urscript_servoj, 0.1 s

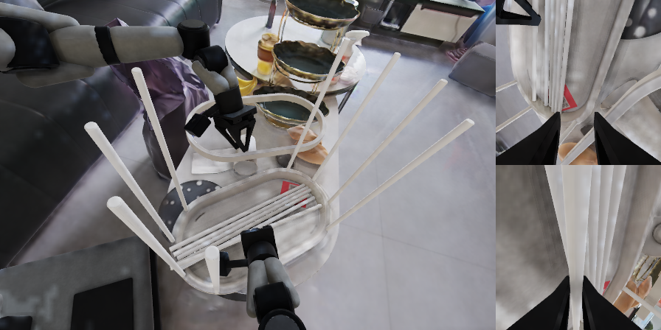R joints -20 9 -24 -79 -92 -59 -29, 501 75 45, 19 66 -73, -5 75 66, 10. L joints -31 47 -13 -78 -30 -68 -65, 501 256 164, 19 -47 -86, -38 77 -50, 29. Camera 382 -58 565, 25 52 -82, 95 -28 11
servoj([-0.3511, 0.1502, -0.4190, -1.3830, -1.5981, -1.0269, -0.5045]) # right
rq_move(226) # right
servoj([-0.5406, 0.8270, -0.2247, -1.3700, -0.5178, -1.1895, -1.1393]) # left
rq_move(174) # left

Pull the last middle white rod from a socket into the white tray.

servoj([-0.3583, 0.1365, -0.4303, -1.3557, -1.6515, -1.0277, -0.4597]) # right
rq_move(255) # right
rq_move(169) # left
